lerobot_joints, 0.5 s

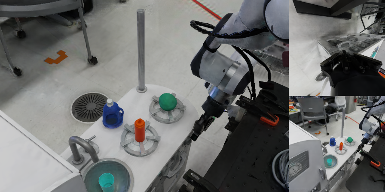R joints -20 84 -8 -82 67 134 -83, 479 -153 -32, 10 56 -83, -3 83 56, 0. Camera 257 404 814, 43 -52 -74, -77 -64 0
{"j1.pos": -20.3, "j2.pos": 84.1, "j3.pos": -8.1, "j4.pos": -82.1, "j5.pos": 66.9, "j6.pos": 134.5, "j7.pos": -83.3, "grip.pos": 0}

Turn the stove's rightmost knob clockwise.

{"j1.pos": -20.3, "j2.pos": 83.8, "j3.pos": -8.3, "j4.pos": -82.4, "j5.pos": 66.9, "j6.pos": 133.2, "j7.pos": -83.4, "grip.pos": 0}
